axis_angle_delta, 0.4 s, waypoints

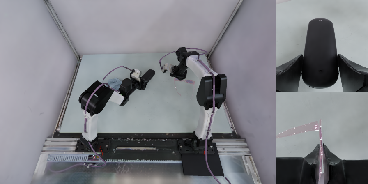R 436 -257 95, 17 9 -98, 97 -21 15, 4. L 435 -1 89, 79 -60 -10, -59 -80 10, 61. Camera -122 12 854, 51 3 -86, 1 -100 -3

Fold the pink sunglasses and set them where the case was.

right position: -0.7 0.2 0.1; rotation: 0.22 0.63 0.74 2.2; gripper: 0.0
left position: 0.1 0.0 -0.9; rotation: 0.07 0.11 0.99 1.1; gripper: 1.9
